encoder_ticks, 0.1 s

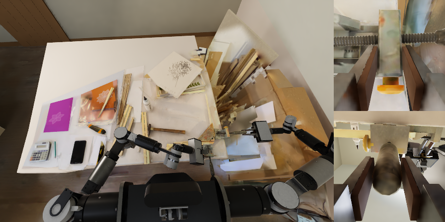R joints -13 24 -26 -68 10 -90 -130, 380 -526 31, 1 100 -1, -100 1 -5, 22. L joints 9 116 -3 -91 -65 60 -28, 240 -235 49, -2 -65 -76, -100 4 0, 19. Camera 61 6 1038, 46 -1 -89, -5 -100 -2
1897,2317,1757,1275,2158,1027,573,22,2147,3366,2017,1017,1312,2727,1734,19

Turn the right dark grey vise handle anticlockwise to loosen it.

1888,2311,1775,1270,2150,1029,474,16,2147,3366,2017,1017,1312,2727,1734,7
